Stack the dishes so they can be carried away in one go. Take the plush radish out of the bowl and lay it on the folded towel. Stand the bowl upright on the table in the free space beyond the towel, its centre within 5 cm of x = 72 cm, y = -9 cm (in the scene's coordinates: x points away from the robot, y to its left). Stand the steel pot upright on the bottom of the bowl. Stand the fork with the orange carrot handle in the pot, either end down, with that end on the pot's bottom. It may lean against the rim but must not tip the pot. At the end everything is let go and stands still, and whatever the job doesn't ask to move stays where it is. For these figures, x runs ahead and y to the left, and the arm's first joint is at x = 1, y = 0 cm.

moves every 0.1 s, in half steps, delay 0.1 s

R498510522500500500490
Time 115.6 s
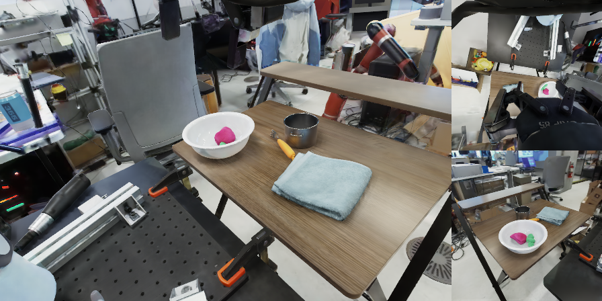C534 R491519320478596517425472561087e398421266

R499522543500498500490
R494542586498494496492
R493560621497492495500
R490574647494488492500
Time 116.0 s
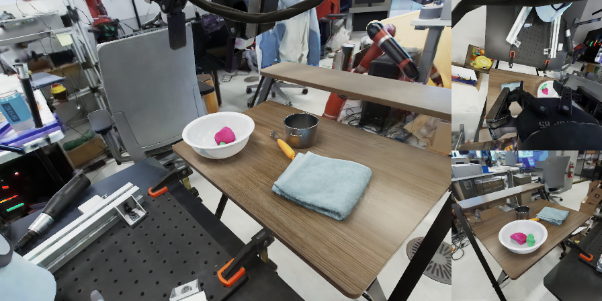C534 R491522326480596517423473559077e400420268

R490582657492484491500
R493584660492482491500
R494584661492482491500
R499584659492482491500
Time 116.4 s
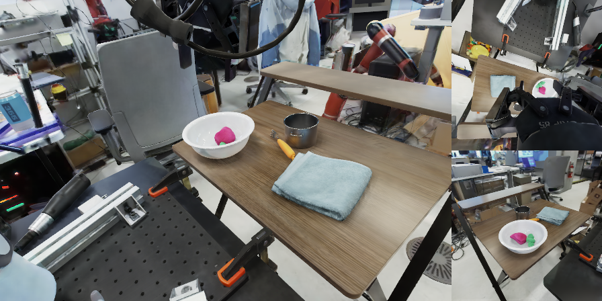C534 R488535352485598512415481550077e412417279

R503580663492482491500
R505580667492482491500
R505582670492482491500
R507586671492482491500
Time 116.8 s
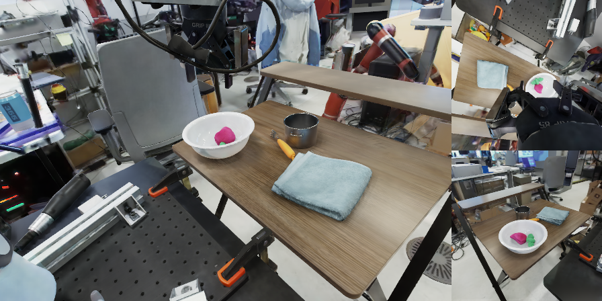C534 R487546375491599507409489540077e423418297

R507588671490482490500
R510602661492482488500
R512612655490480487500
R515630624492484488500
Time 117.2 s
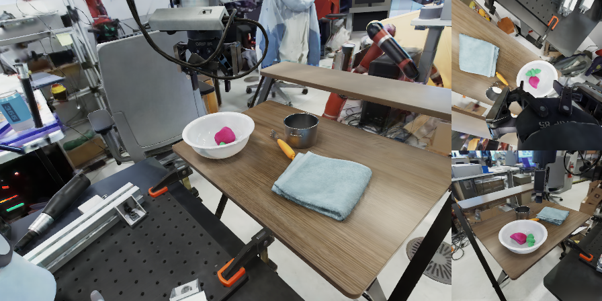C534 R485557395495600504405494532077e432423314

R517642599492488491500
R518626564494494492500
R518604538495498496500
R515562523
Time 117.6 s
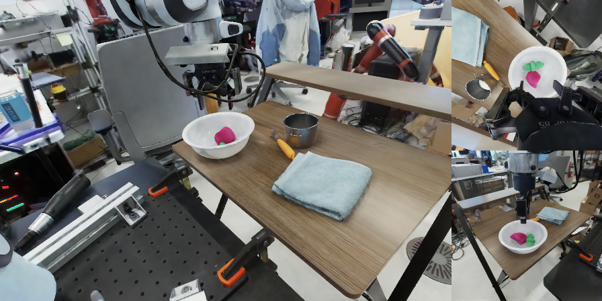C534 R485576408499600501403498525077e439433331

R514526514
R513504513
R510494510
R509494508
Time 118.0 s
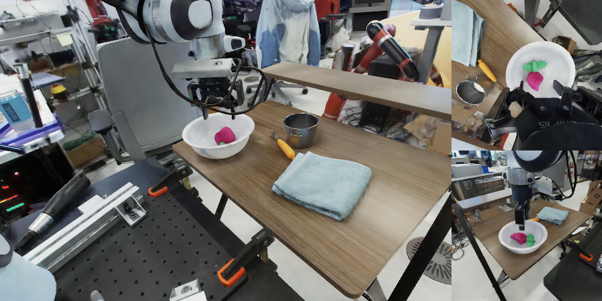C534 R486582410499600501403499525077e441437336

R507496504
R506498502
hold
hold
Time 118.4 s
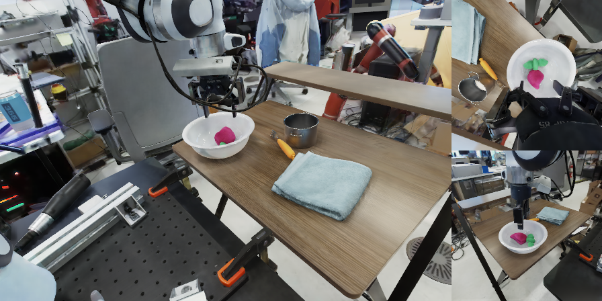C534 R487581411500600501403500525077e441437336

R500502497
R500502497
hold
hold
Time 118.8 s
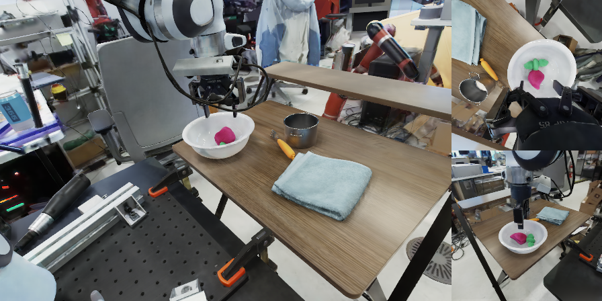C534 R487582410500600501403500526077e442438336

hold
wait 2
R500518510500504500500
R500534518500510500500
R502560523500516500500
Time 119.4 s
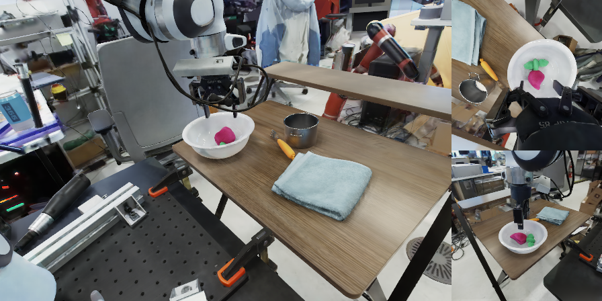C534 R487583411500600500404500527077e442439338

R502580525501520498500
R502584523501516498500
R501580521503510497500
R503566518504506498500
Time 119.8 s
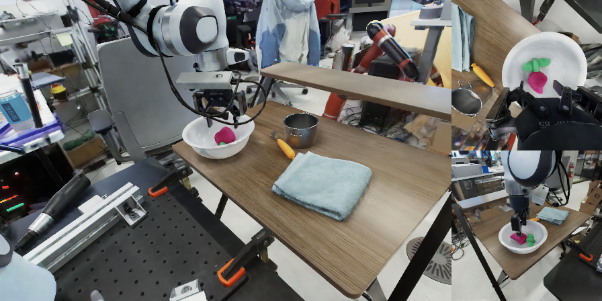C534 R487592412499600498406500534077e444444342

R504552517
R504540514
R503532513
R503520513
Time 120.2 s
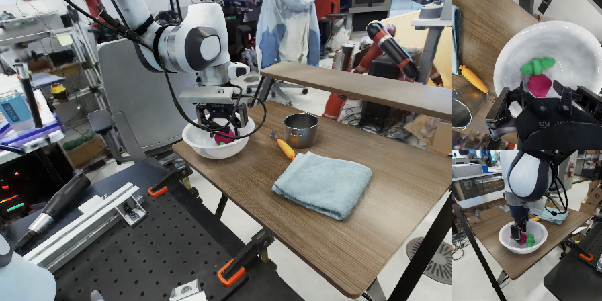C534 R487600412499600498406500535077e446450346

R501510511
R501504511
R500500510
R501500508504502498460
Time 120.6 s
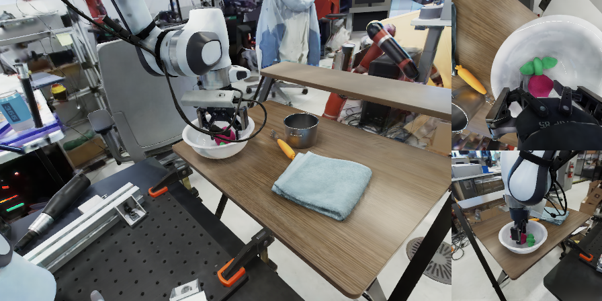C534 R487602413499600498406500535077e447451347

R499500507504502498460
R498502506504502498460
R497502503503500500460
R498502499501500498460
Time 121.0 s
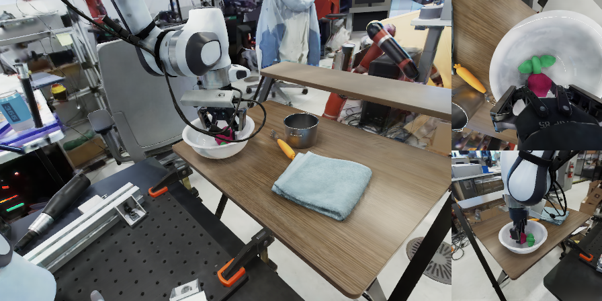C534 R487602414500600500407500536052e447452347

R501502496498498499460
R502500494498498499460
R502500494500498500460
R502500494
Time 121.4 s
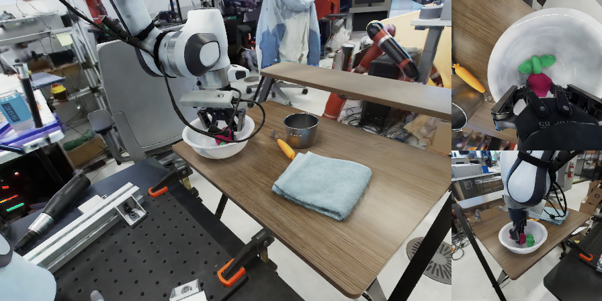C534 R487602415500600500407500536050e446452348

R501500496
R501500496
R500498497
R500498497
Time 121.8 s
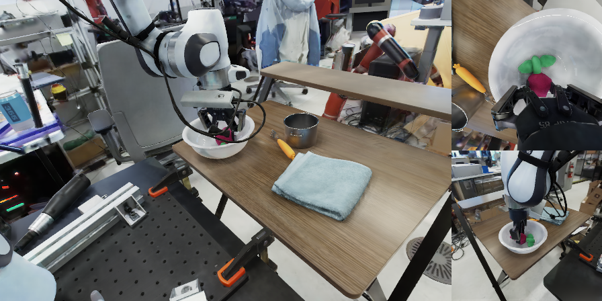C534 R487603414500600500407500536050e446452348

hold
hold
hold
hold
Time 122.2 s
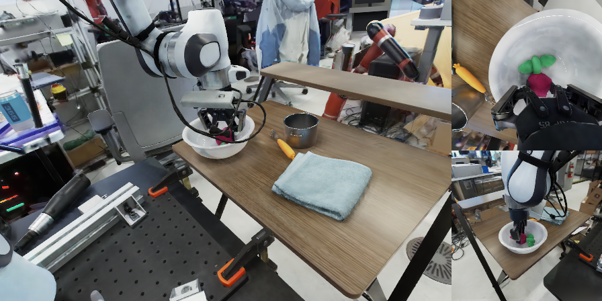C534 R487603414500600500407500535049e446452348

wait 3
R497498500
R497474500
R497452500
R500406497
R502366491499502502490
R517352470497506500490
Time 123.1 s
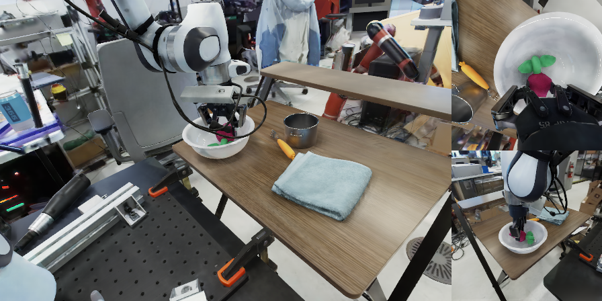C534 R488597415501600502407500536049e445448345

R531354450496508502490
R557392418496512502490
R578430396496514502490
R597476378496516502490
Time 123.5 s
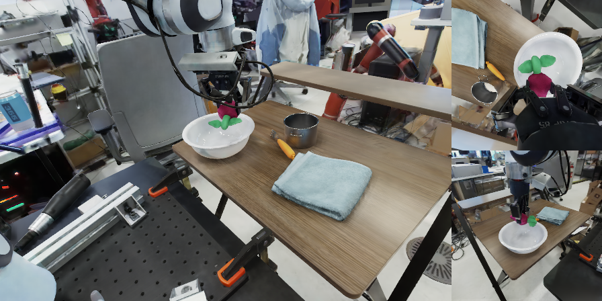C534 R495578410501600502408500540049e443438335

R607506373496516502490
R610524376496516502490
R614530384497516500490
R617532392498516499490
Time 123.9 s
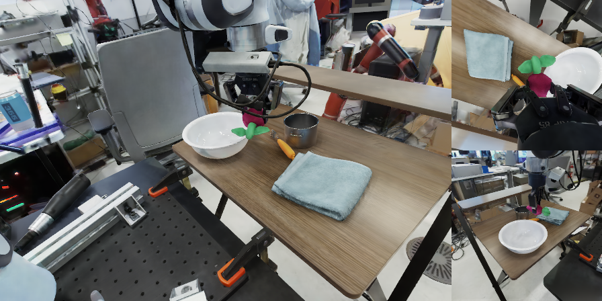C534 R511578390500600500412500547049e448435328

R619538396501516498490
R618544403501516498490
R617550408500516497490
R607554427498512499490
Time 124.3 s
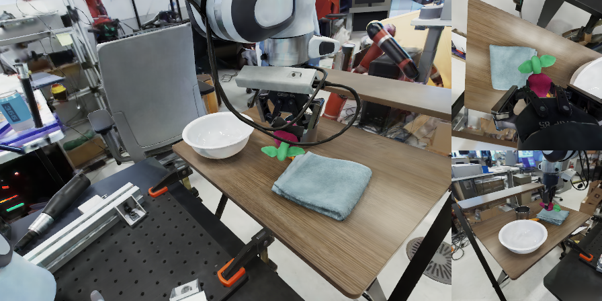C534 R529583368499600501417499556049e456438324

R594558445498508499490
R573560472
R557562487
R540558505
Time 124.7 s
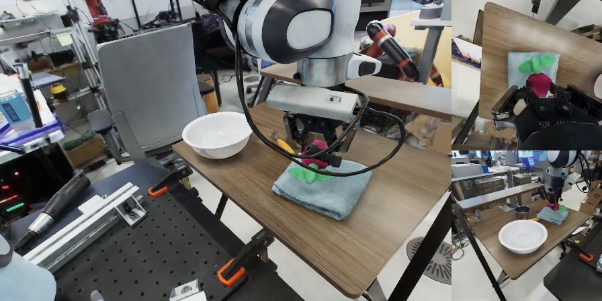C534 R538589359499600500419499559049e463442323

R530554514
R523538519
R520524519
R520514517
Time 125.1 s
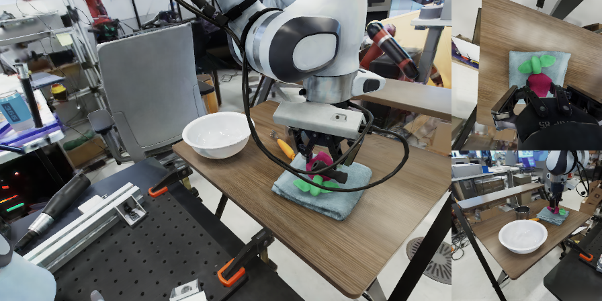C534 R540596358499600500419500559049e466447325

R521508515
R517506511
R509506508
R503506503
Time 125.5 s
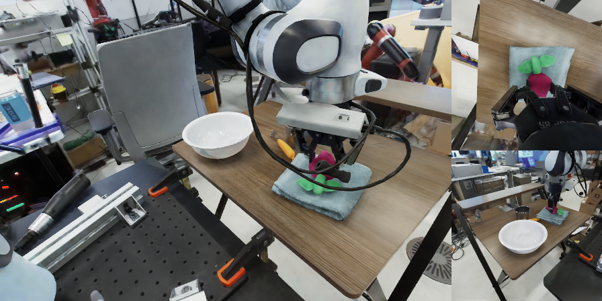C534 R542597360500600500419500559049e467449326

hold
hold
R497498497
R497498497
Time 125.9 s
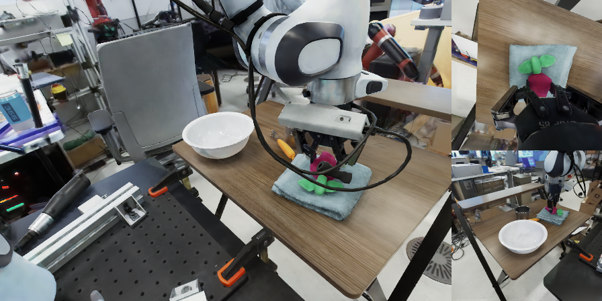C534 R543597360500600500419500559049e468450326

R496498499
R496498499
R496498499
R496498499
R496498499
R496498499
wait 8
R500496500500500500526
R500494500500500500526
R500492500500500500526
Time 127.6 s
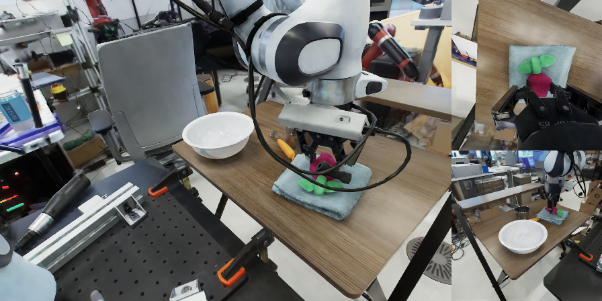C534 R543597360500600500419500559051e468449326

R500492500500500500520
R500472500500500500511
R498452499
R482430509
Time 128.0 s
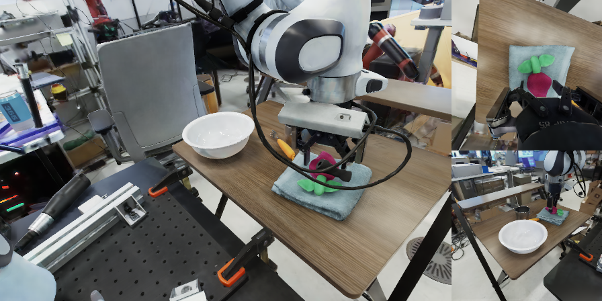C534 R543595361499600500419499559075e466448326

R465414515501502498500
R424418533509516508475
R389428546519530515475
R361450559528542523477
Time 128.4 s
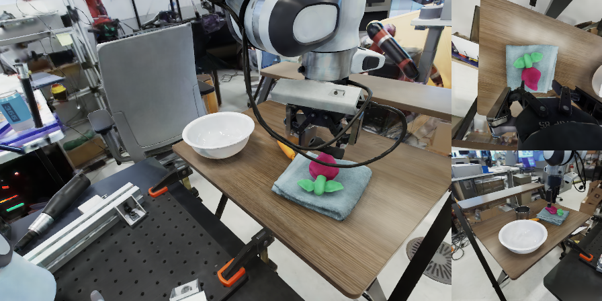C534 R538586365497600504421495561067e462442323

R351468561530548527487
R348480559531552528500
R354486558531554528500
R369492553529550524500
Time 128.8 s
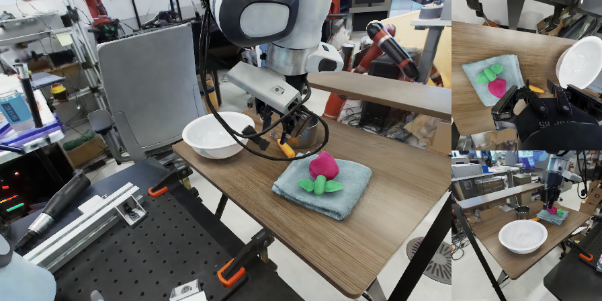C534 R515581378484596523439472574049e456435319

R382496546525544520500
R415504528515530510500
R443512516506518502500
R474512500500510497500
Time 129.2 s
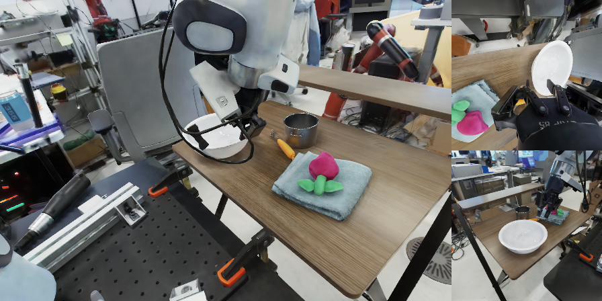C534 R496580388478589540460454579049e453432318

R495508491497506495500
R510506485498504493500
R514504483498504493500
R513504485498504493500
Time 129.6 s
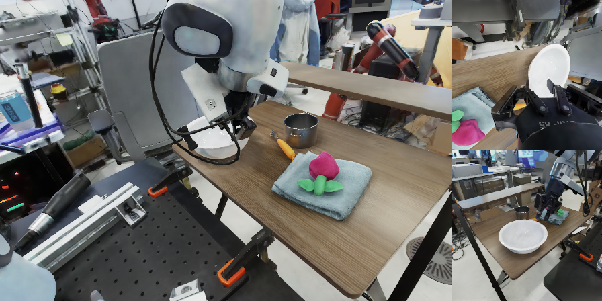C534 R492581389478588541462453580049e452432318

R513504485497504495500
R507502488
R504502493
R501500496
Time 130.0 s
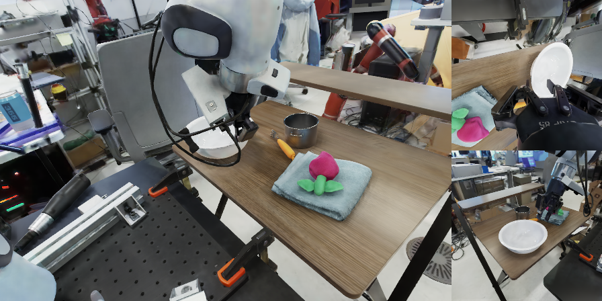C534 R494582388481589541462455581049e452432318

hold
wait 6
R496520507
R491538514
R489564520
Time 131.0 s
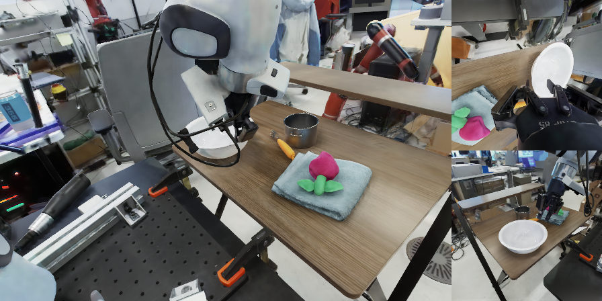C534 R494582387481589541462455581049e452432318

R487586525
R491592526
R499588530
R507576529
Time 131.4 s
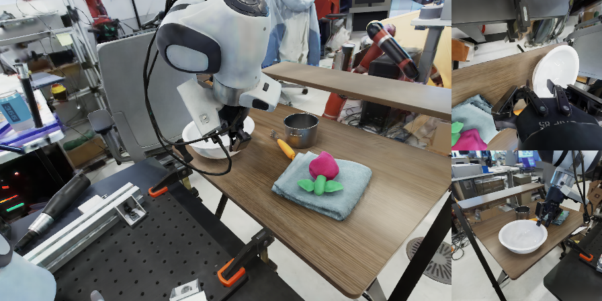C534 R489591389481590540463456582049e457437322

R513564529
R515546526
R515534520
R514524517
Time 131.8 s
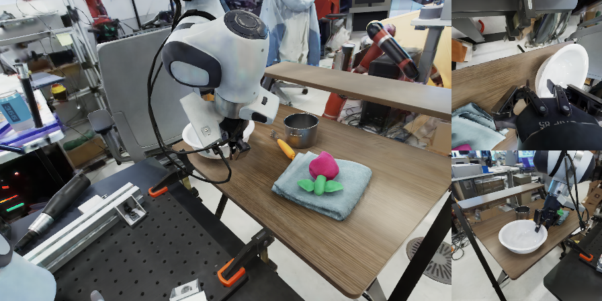C534 R489596390481590539463456582049e460441324

R513520516
R513518513501498498460
R511518512501498498460
R510518510501498498460
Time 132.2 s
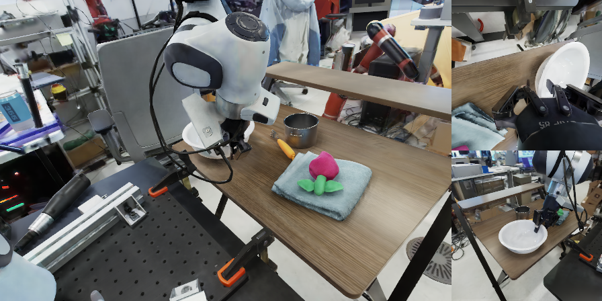C534 R490597392481590540462456581037e461442325

R506516508501498498463
R505510504500500500473
R502504501500500500482
R498500499500500500488
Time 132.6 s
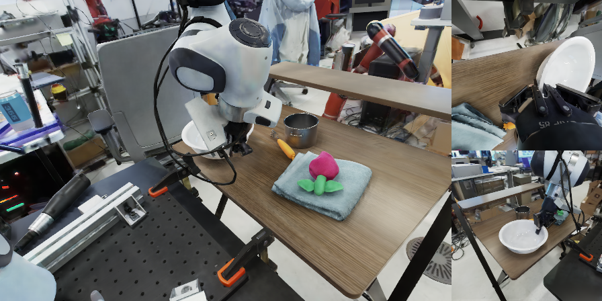C534 R491599393481590540462456581011e463444326

R498500499500500500488
R498500499500500500488
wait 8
R500476500
R500452500
R508404496
R515358491
R534336471499504502490
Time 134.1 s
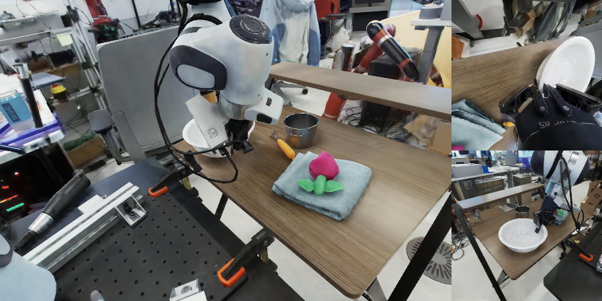C534 R493596393482590541461456581011e461442325

R548330451499506502490
R573364423499510504490
R593400403498514506490
R609442390496516507490
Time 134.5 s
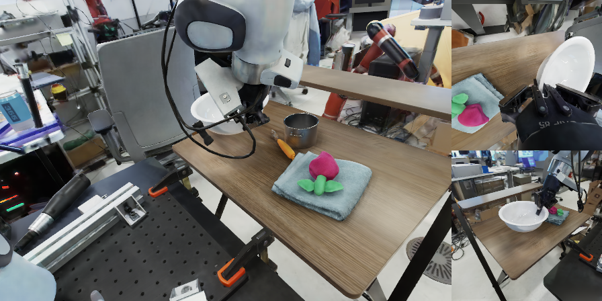C534 R504578389485589542462455581011e454433318

R618470388496518507490
R625482398497520510490
R632486409497520510490
R637488418490518518490
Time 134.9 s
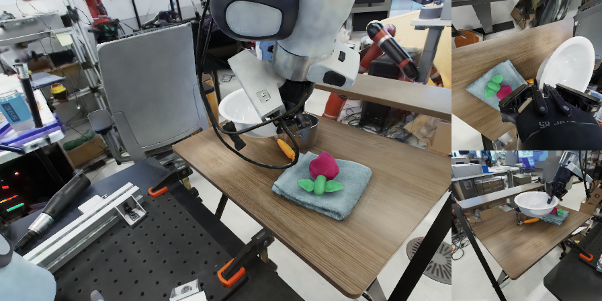C534 R525574369489590543471456585011e457433312

R644488422483518527490
R649488429476516535490
R655490431473516540490
R650502437472514537490
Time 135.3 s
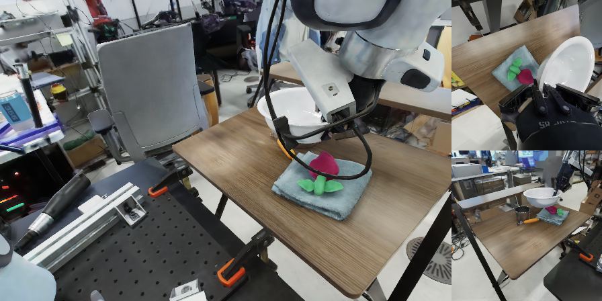C534 R546573357481591537483460590011e467441310

R644514442472512534490
R621532460477508525490
R602544473482504519490
R579548492484504513490
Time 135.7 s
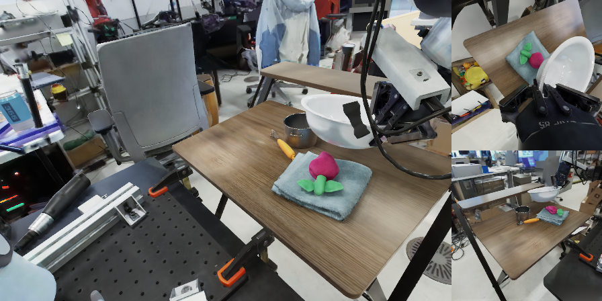C534 R562576351472591532491464593011e478454311

R561546504487502510490
R552536512491502505490
R550526515493502502490
R549518517501502493490
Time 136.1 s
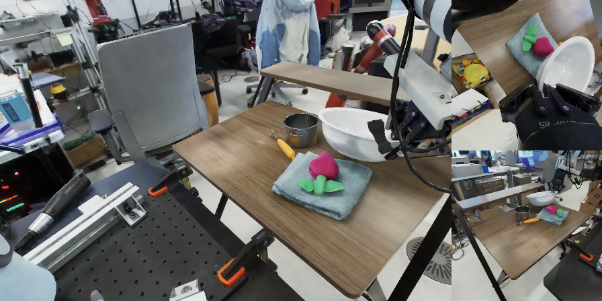C534 R571586353471591530491466594011e486468313

R549512519507504485490
R548514521515504476490
R546514522521502471490
R532518518520502475490
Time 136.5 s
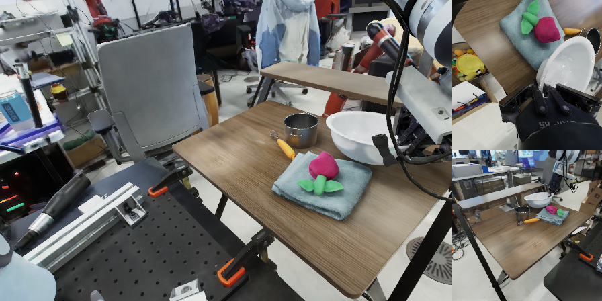C534 R578592357480592535488463592011e488473313

R520520517517502480490
R507516514513500487490
R501514514509500492490
R497510510505500497490
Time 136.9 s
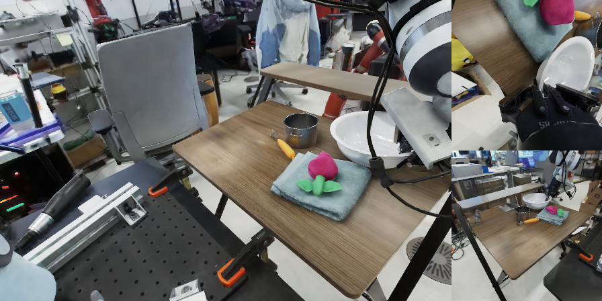C534 R582598360491590542484457589011e489475312

R495508509
R493504505
R493504502
R492504501
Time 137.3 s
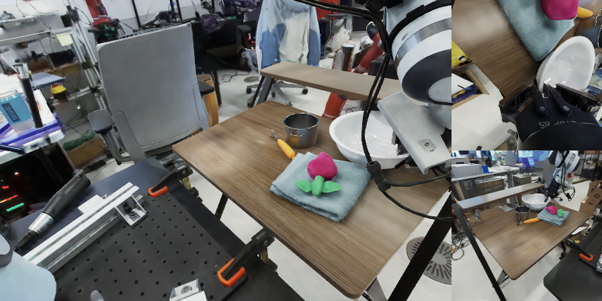C534 R583599361492589544484455588011e489476312

R493504499
R493504499
R493504499
R493504499
R493504499
R490504497
R489502494
R489502494
R489502494
R489502494
R489502494
R489502494
R489502494
R489502494
R489502494
R489500494
R489496494
R489496494
R489494494
R489494494
R489494494
R489494494499498502538
R488492493499498502538
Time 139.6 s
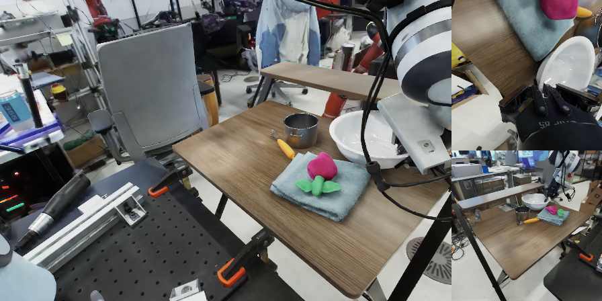C534 R583599361493589545484455588011e489476312

R489490491499500502538
R495484491497500500529
R503458484498500499520
R506434477498500499511
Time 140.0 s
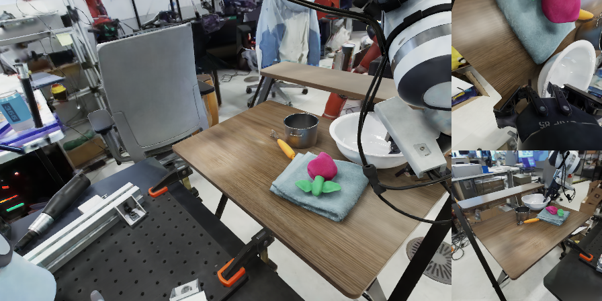C534 R581600361492589544484455588048e489474311

R506394461498498499500
R503364446496496499500
R484356456490492500494
R467360471486488499494
